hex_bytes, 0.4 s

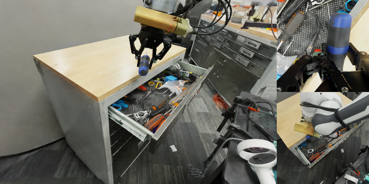R 35 196 446, -13 99 1, -99 -13 4, 36. Camera 253, 4 58 81, 100 -7 0

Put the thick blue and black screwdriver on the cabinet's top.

6A591881886382B484FF8
